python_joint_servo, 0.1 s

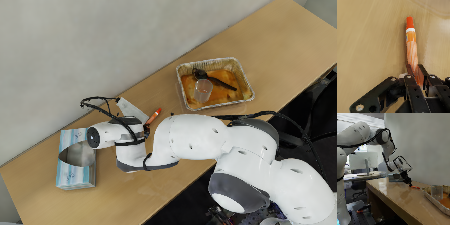R joints 16 49 7 -85 -50 115 -53, 677 107 19, 12 -63 -77, -98 -20 1, 15. Camera 280 311 974, 35 -30 -89, -64 -77 1
arm.servo_j([0.271, 0.857, 0.115, -1.492, -0.866, 2.004, -0.931])
arm.gripper.move(0.015)

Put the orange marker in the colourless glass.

arm.servo_j([0.204, 0.707, 0.156, -1.574, -0.799, 2.012, -1.020])
arm.gripper.move(0.000)
